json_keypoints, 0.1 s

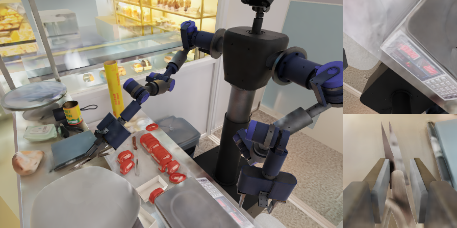R 831 -12 352, 83 5 -55, 7 -100 1, 17. L 417 476 265, 3 0 -100, 68 -74 2, 90. Camera 897 658 948, -46 -68 -56, -83 56 0
{"right": {"points": [730.6, -18.3, 417.7, 829.4, 6.7, 351.6, 831.9, -30.6, 351.9]}, "left": {"points": [413.8, 475.9, 384.9, 454.0, 435.4, 266.0, 379.8, 516.0, 263.9]}}

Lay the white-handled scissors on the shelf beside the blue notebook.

{"right": {"points": [732.6, -13.7, 416.3, 832.0, 3.1, 350.4, 833.4, -17.0, 350.6]}, "left": {"points": [413.6, 475.7, 384.9, 454.0, 435.3, 266.0, 379.9, 516.0, 263.9]}}
